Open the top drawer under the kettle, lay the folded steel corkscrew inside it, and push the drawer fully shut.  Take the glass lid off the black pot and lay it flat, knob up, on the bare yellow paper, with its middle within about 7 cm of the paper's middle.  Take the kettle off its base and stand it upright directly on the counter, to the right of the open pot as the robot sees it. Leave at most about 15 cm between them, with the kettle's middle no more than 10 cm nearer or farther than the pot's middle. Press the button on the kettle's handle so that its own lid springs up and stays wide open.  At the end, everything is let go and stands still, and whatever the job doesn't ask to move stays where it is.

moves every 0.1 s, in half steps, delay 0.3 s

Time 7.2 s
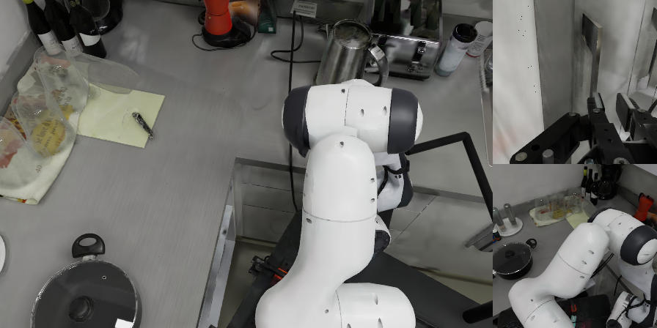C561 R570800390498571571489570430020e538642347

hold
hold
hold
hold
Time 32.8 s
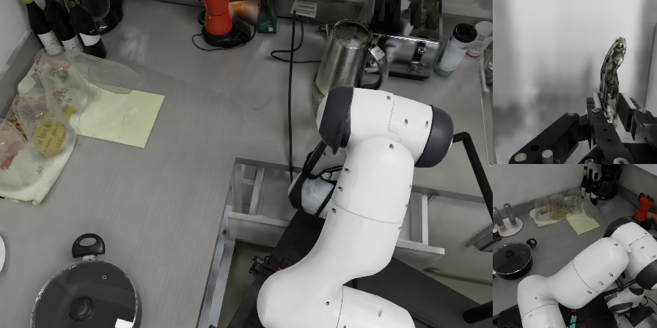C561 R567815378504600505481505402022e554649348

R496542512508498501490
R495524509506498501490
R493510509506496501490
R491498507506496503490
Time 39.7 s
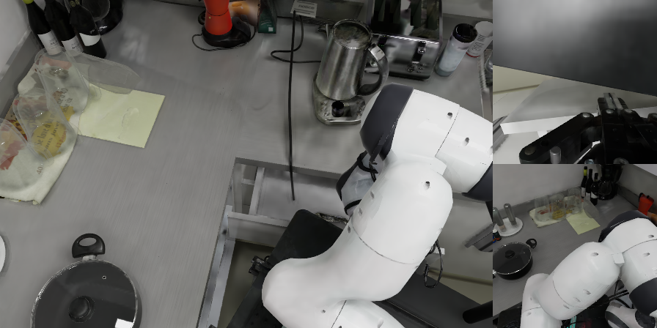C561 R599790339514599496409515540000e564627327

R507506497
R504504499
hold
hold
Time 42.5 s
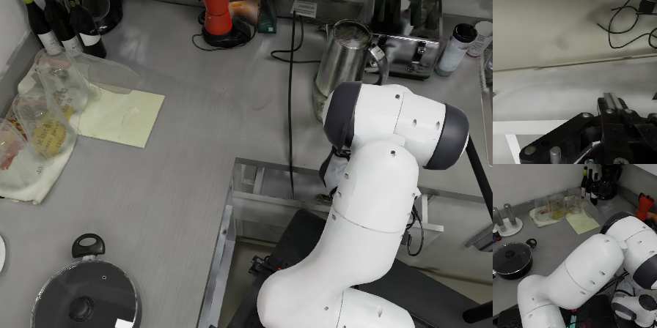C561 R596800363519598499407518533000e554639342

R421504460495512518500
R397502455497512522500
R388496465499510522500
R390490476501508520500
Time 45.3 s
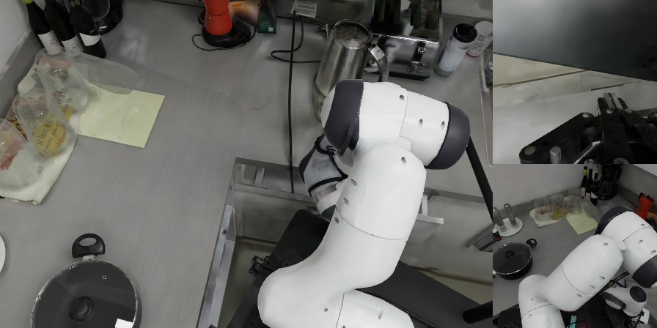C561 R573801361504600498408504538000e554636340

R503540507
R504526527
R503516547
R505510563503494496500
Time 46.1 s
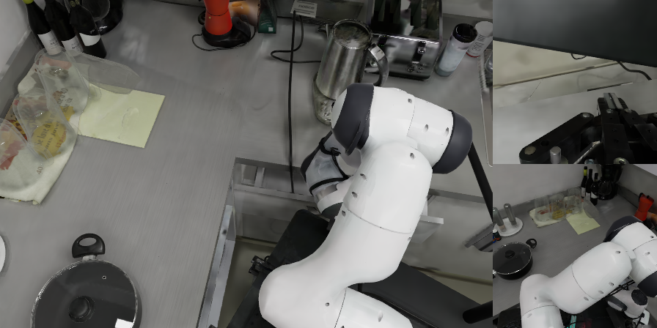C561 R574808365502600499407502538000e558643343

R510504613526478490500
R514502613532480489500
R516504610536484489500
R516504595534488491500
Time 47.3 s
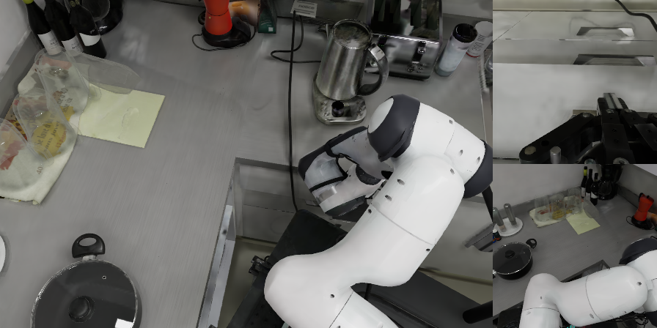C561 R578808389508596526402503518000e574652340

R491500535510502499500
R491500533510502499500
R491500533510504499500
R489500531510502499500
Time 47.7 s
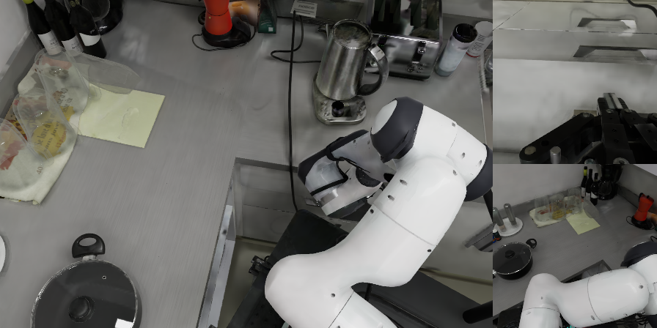C561 R578808392509595528401504517000e575654340

R490500525508502501500
R492500515
R495500507
R497498506
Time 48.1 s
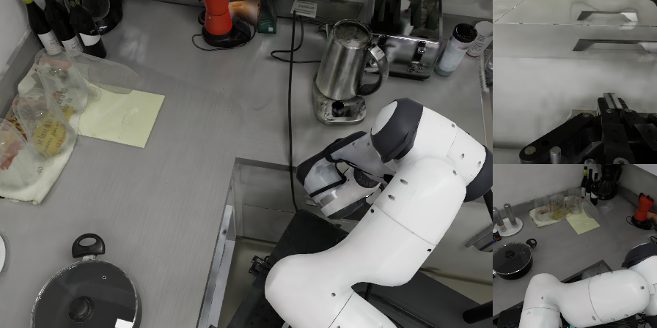C561 R578808394510594532402504518000e576655340

R499498506
R499498506
R499498506
R499498506
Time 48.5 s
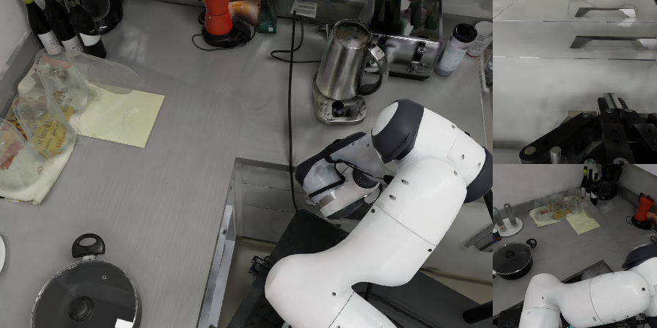C561 R577809395509594532402503519000e576656341

R499498506
R499498506
R499498506
R499498506
R499498506
R491488476488502502500
R485480449473504504500
R474452417460504508500
R465420394452502507500
R456370388456496508500
R448334385464494509500
R425316390472492510540
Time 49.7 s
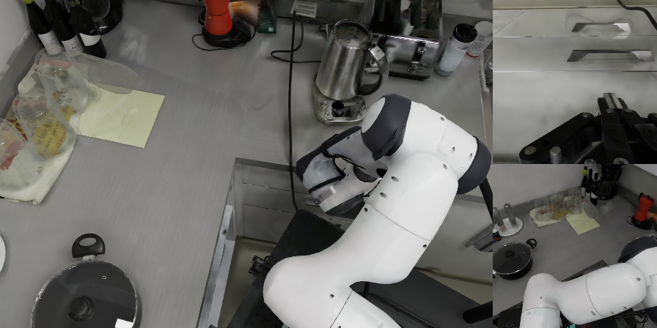C561 R575809391506597523402502520000e568651342

R405316389476494511540
R369342400482492510540
R341368412488490510540
R321396425493488509540
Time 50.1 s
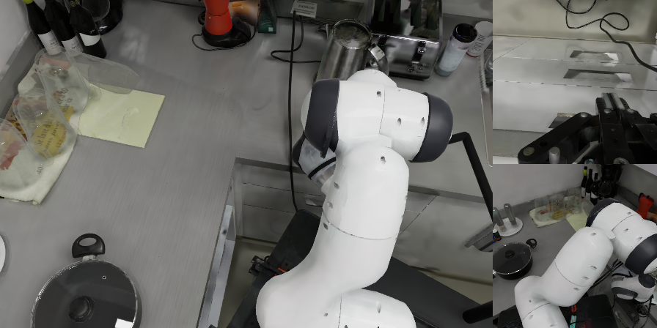C561 R569790383504600507401503513008e543630337

R319412435495488509540
R323420442497488508531
R328424448497488508521
R332426443497488510512
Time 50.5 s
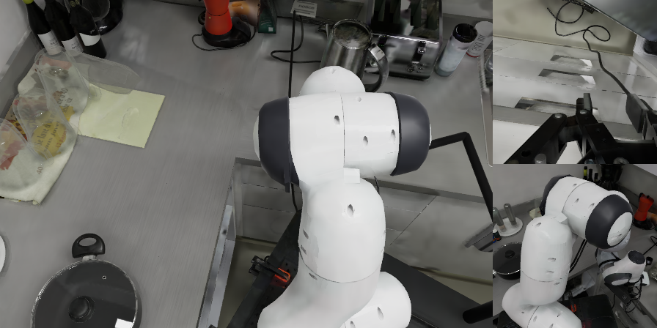C561 R548772380503600504400503504044e526614320

R335428439495488509500
R343430426495488507500
R346432417497486508500
R351434399499486508500
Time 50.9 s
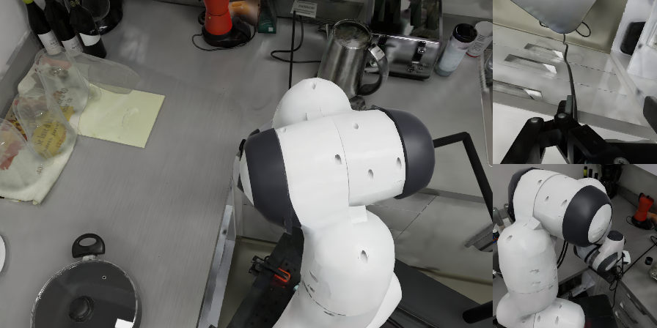C561 R520761380503600507400503493070e523608306

R357438386499484506500
R368442369499484506500
R379444359499484504500
R391448351502482502500
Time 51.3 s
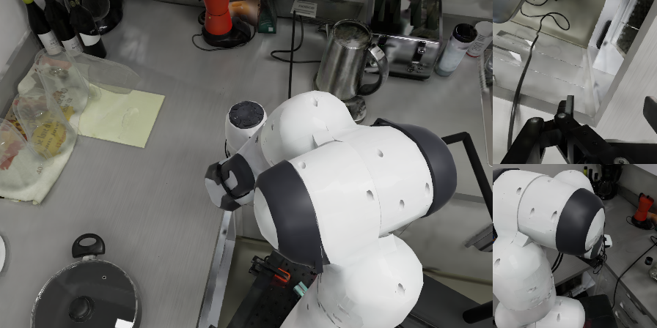C561 R493751375499599511402501483070e526604296

R399450346502482502500e568492425
R405452347504482503500e564494433
R409452347504484501500
R413454352504484501500
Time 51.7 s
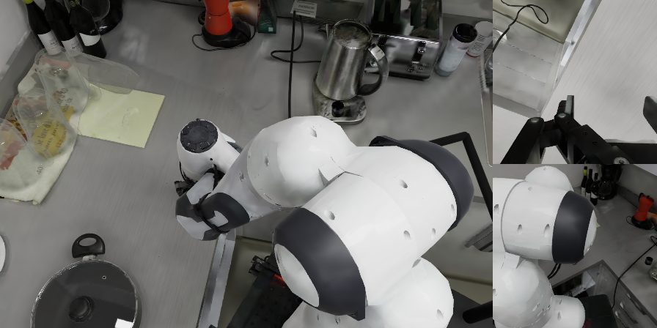C561 R469742359494599515404499471070e530602287

R414456356504484499500
R415460362506482499500
R412460368507482497500
R414470370508484497500
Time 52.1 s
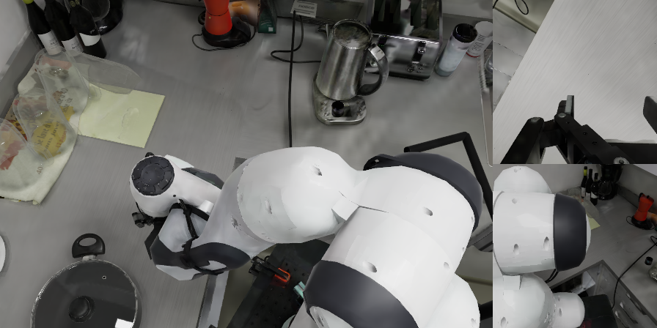C561 R448734339489598519409497460070e533601280

R418478373510486497500
R425494376512486500500
R433508379514488500500
R439522380514488502500
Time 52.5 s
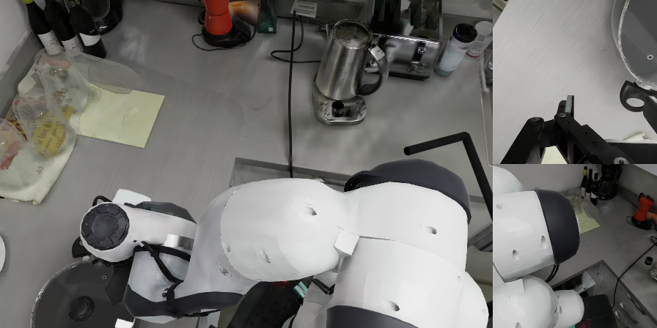C561 R430727318482596523414496449070e533601275

R439528380516490504500
R447530393514490504500
R453530408512492504500
R475526450506498499500
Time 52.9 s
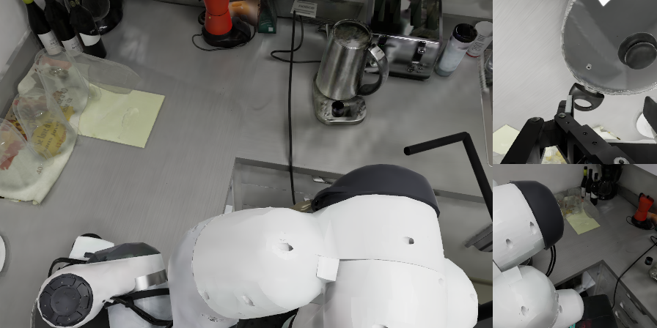C561 R416725298475592529420498440070e528602273

R494522485505504497500
R509518509503506492500
R517514519503506492500
R521512519505506493500
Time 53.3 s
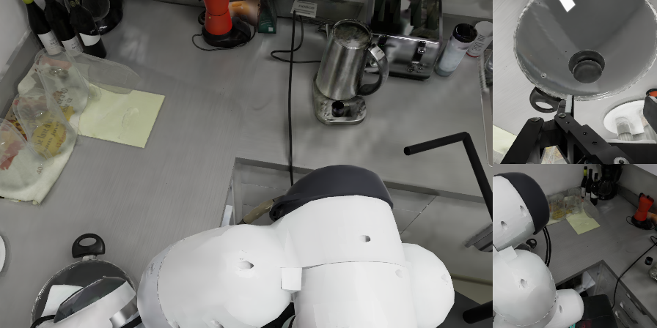C561 R407727282468590531425497434070e521602274

R523512520505506493500
R520510515503506494500
R515506508
R511504506
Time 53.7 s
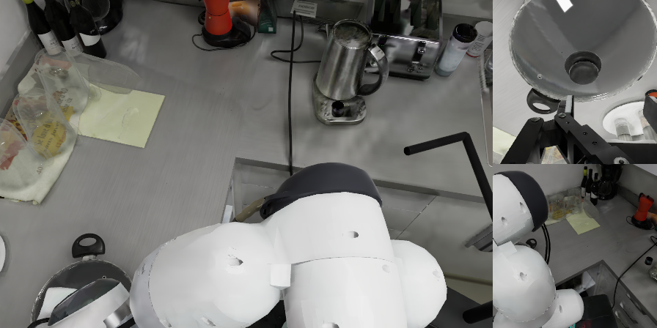C561 R406728283470590532424498435070e519603274

R510504501
R508502501
R506502499
R504500499
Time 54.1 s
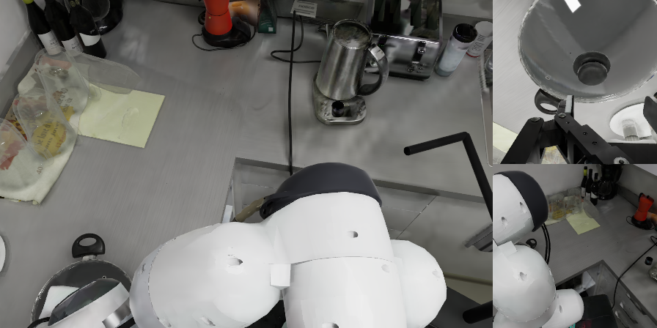C561 R407729284472590534423500436070e519603274

R503498496
R501498496
R501496496
R501496496
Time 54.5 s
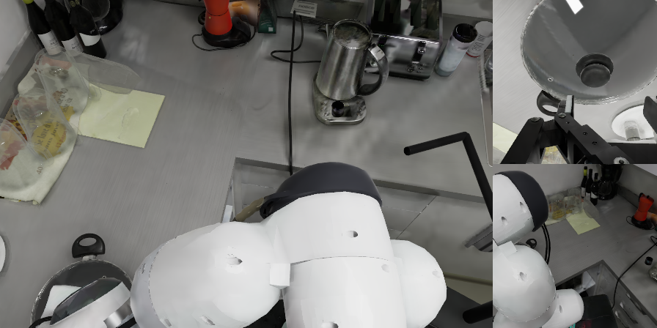C561 R408729284473590534423500436070e519603274

R501496496
R501496496
R500496498
hold
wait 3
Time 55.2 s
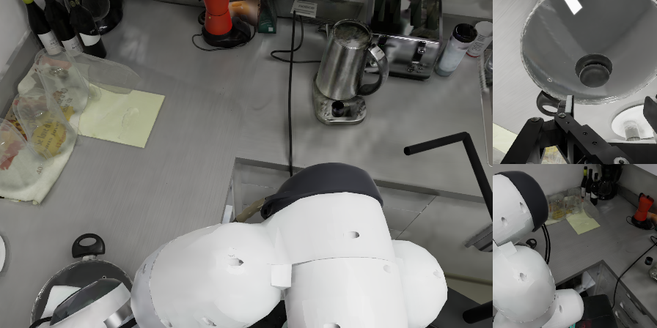C561 R408729284472590534423500437070e519603274

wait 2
R493526509
R487550518
R478576529
R470596538
R467592534
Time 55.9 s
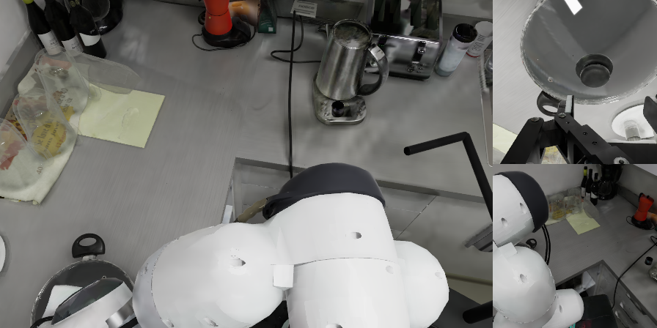C561 R409729284472590534423500437070e518603275

R460580526
R459564520
R459554516
R461548515
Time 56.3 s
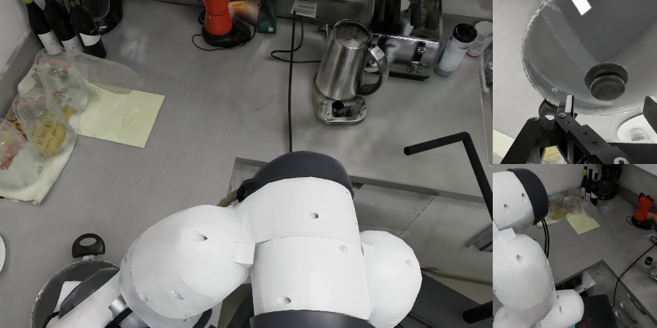C561 R409740289473590534423501436070e511605279

R463548515
R468536511
R471528508
R473518504
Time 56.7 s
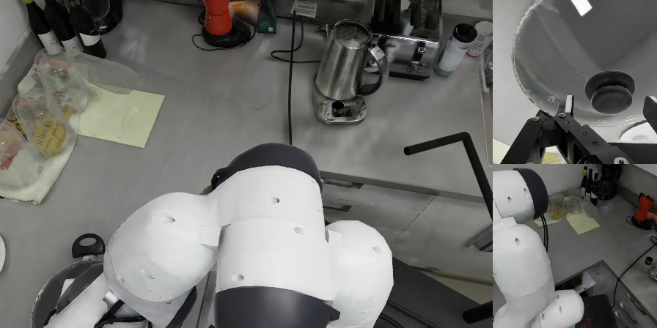C561 R406746291473590534423501436070e503607284

R475512504
R477510503
R479510503
R483510504
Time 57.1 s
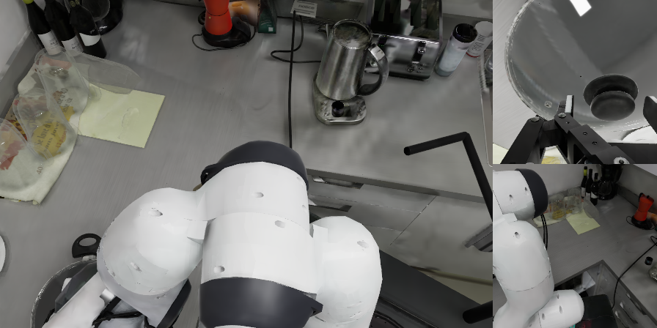C561 R405749292474590533423501437070e500609286

R490510503
R493506503
hold
hold
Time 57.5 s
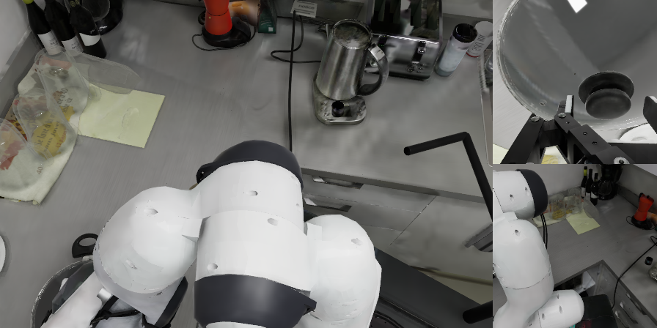C561 R403750292472590534423500436070e498610286

R502496498
R502496498
R502496498
R504496499
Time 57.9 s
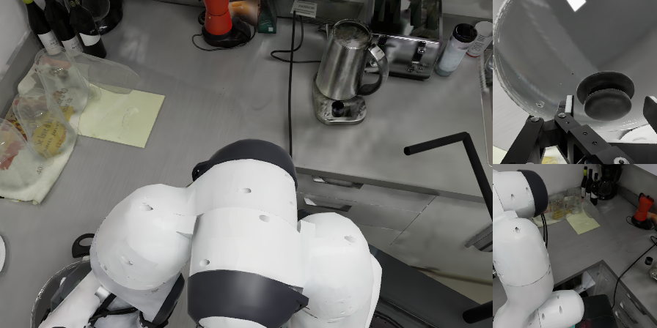C561 R402751293472590533423500437070e497610287

R504496501
R504496501
R504496501
R504496501
R504496501502500500460
R504496501502500500460
R504496501502500500460
R504498501500500500460
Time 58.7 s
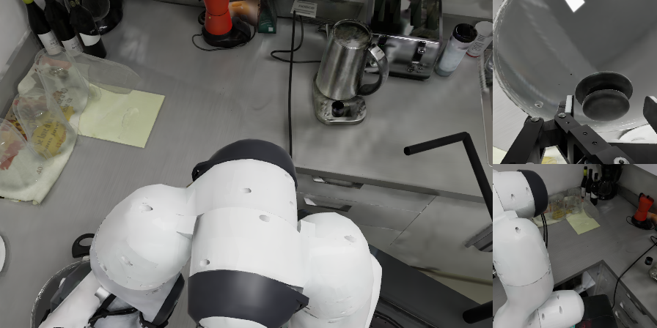C561 R402751293472590533423500436069e497610287

R504500501500500500460
R502500500500500500460
R502500500500500500460
R502500500500500500460
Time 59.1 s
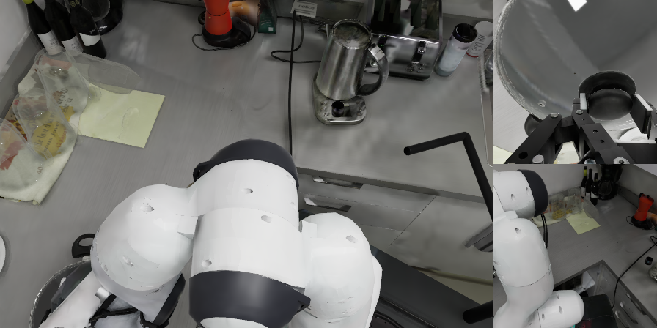C561 R402750293472590533423500436046e497610287

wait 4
R502480500
R500460500
R500434500
R496410501
R494392515
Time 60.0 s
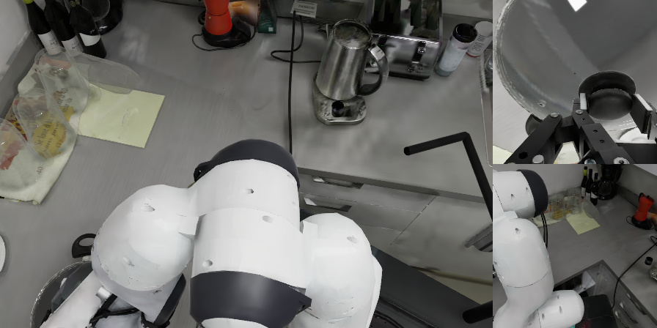C561 R403750293472590533423500437046e498610287

R494384529
R494404568
R496428598
R496454625
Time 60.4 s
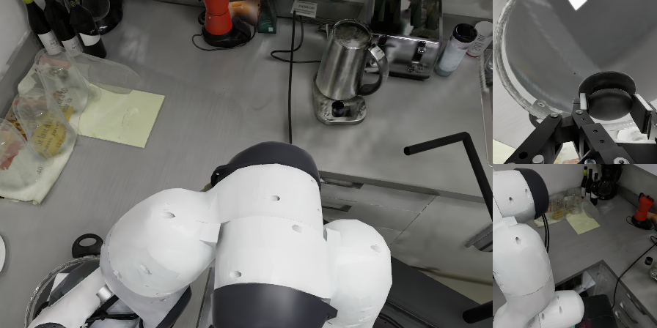C561 R402741293473591532422499437046e504607284

R494470639
R492482650
R489488660
R484494665
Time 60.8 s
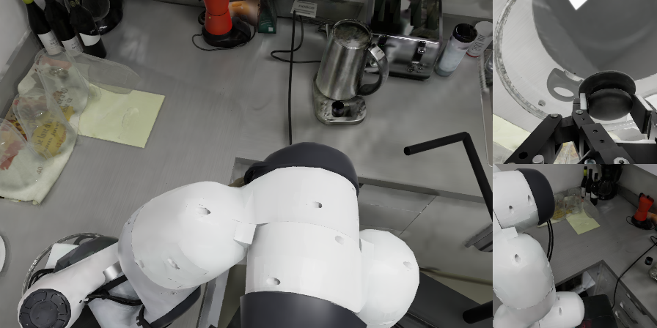C561 R403732307473590535422500437046e511604283

R477500670
R471508674
R464512677
R460520678
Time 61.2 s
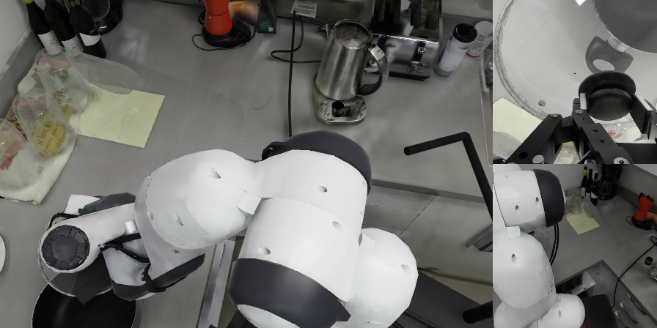C561 R407731330473590535422501438046e511605288

R456526677
R454534675
R452538673
R448546672
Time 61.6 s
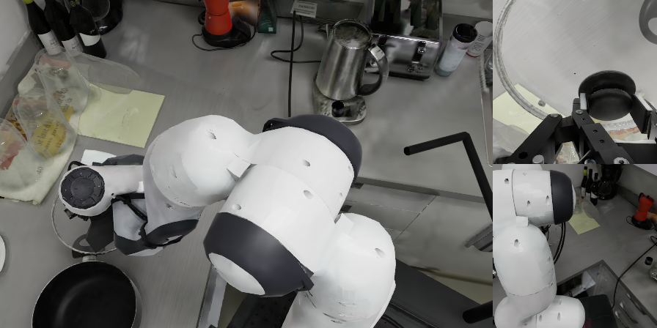C561 R408733355474590534422501438046e507608297

R446550672
R445556672
R443560669
R443562669
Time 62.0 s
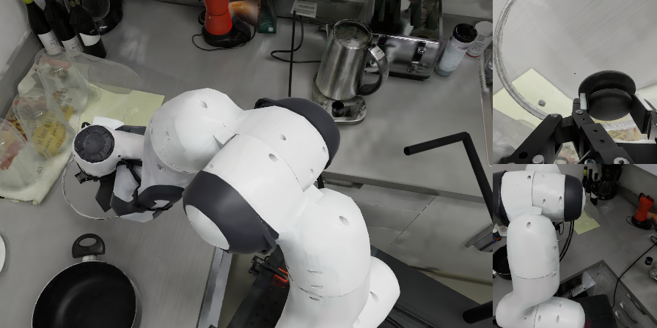C561 R407739379474590534422501438046e502615310

R443564669
R446566672
R448566672
R448566672
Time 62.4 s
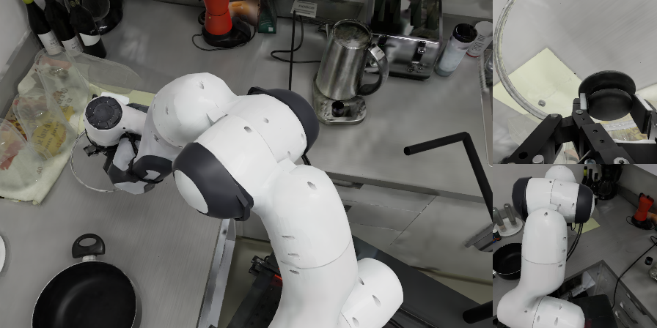C561 R405747401474590534422501437046e497627324

R448568674
R449568656
R449568638
R451574602
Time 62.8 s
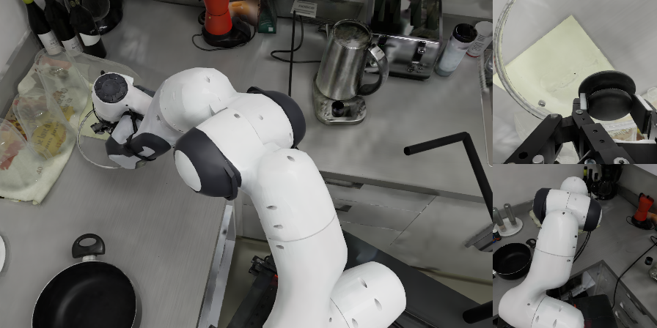C561 R402755424474590534422501437046e495643336

R453578574
R459570548
R463560533
R468546524
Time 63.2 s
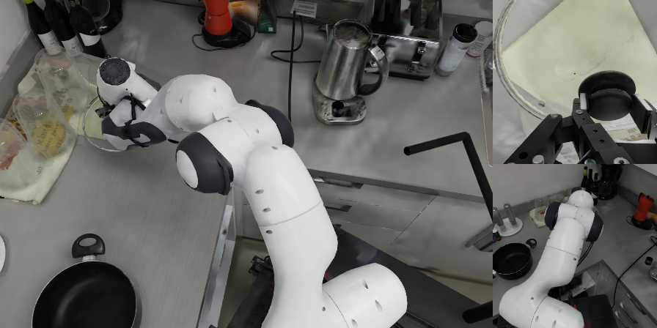C561 R399764441474590534422501437046e492661344

R473536516
R476524513
R480516509
R483510508
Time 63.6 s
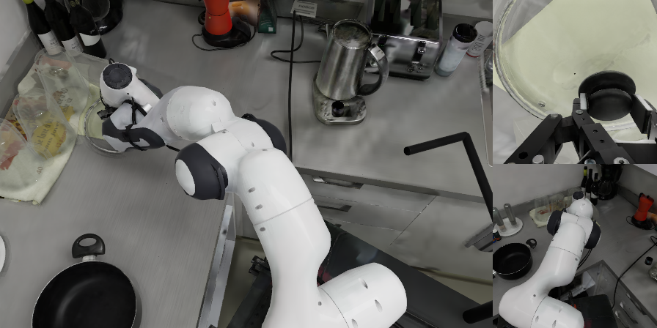C561 R397772444473590534422500437046e490672346

R483506506
R483506506
R483508504
R485506506
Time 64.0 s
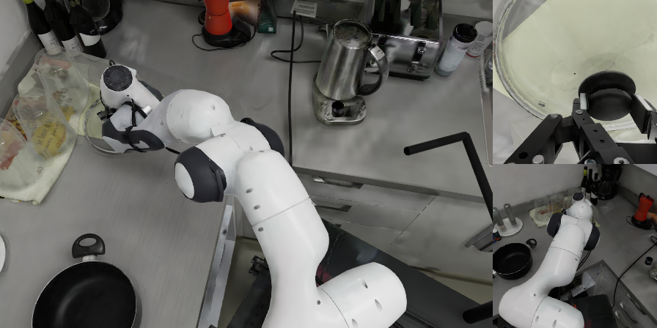C561 R396774445473590534422500437046e489676346

R489504506
R495504505
R499504504
R502504502
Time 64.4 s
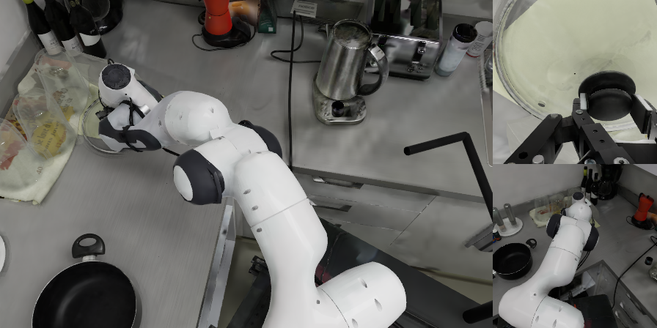C561 R395774445472590533423500436046e489677345

R504504501
R504504501
R504504499
R504504499
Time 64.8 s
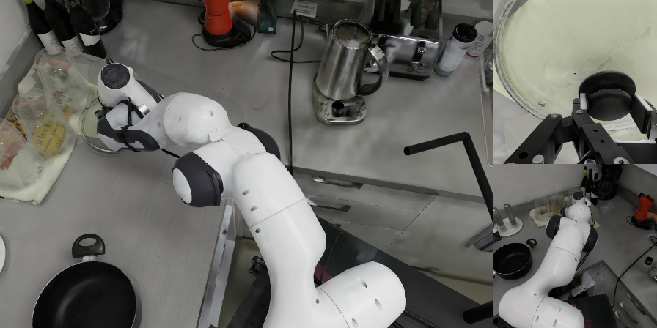C561 R394774446472590533423500436046e488679345

R504504499
R504504499
R504504499
R504504499
R504504499500500500521
R504504499500500500521
R504504499500500500521
R502500500500500500513
R498492500502500500505
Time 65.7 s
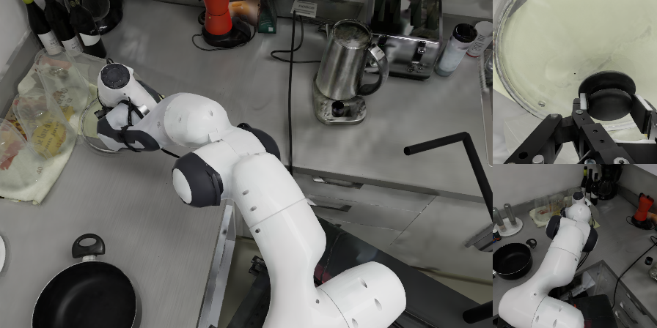C561 R394775446472590533423500436049e488679345

R496488501
R496488501
R498490500
R498492498
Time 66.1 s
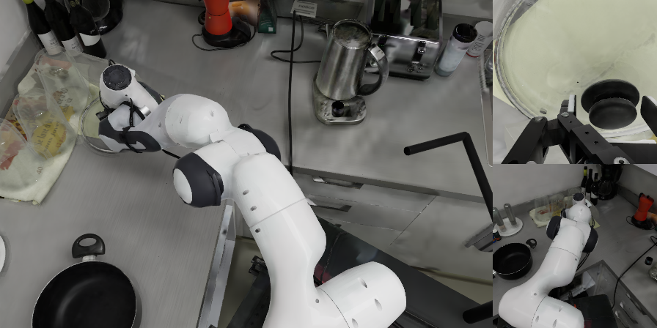C561 R394776446472590533423499436066e488680345

R500492498
R500496498
R503498496
R512472490
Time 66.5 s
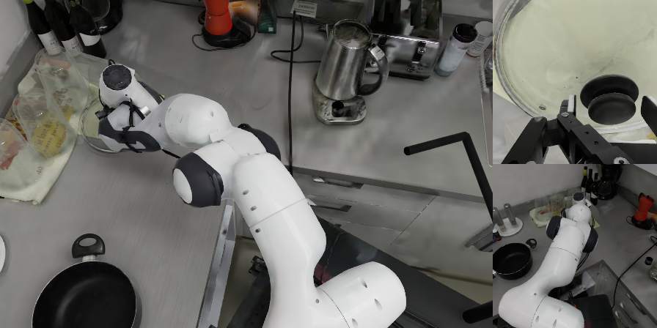C561 R394775446472590534423499436067e488680345

R519444483
R536412477500504498500
R552392473500508498500
R590384479500520500500
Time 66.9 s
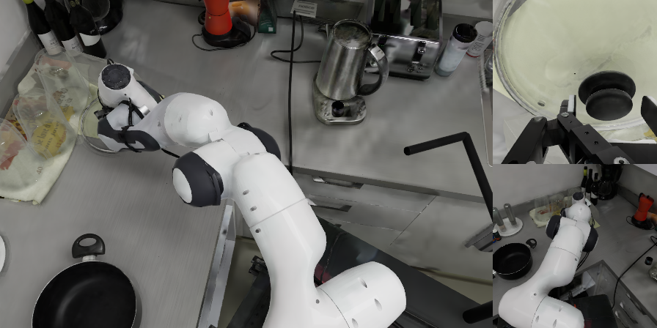C561 R393773446471590534423500436067e488677345

R622384481502530500500
R653394488506538501500
R671404489506544501500
R678410488508548501500
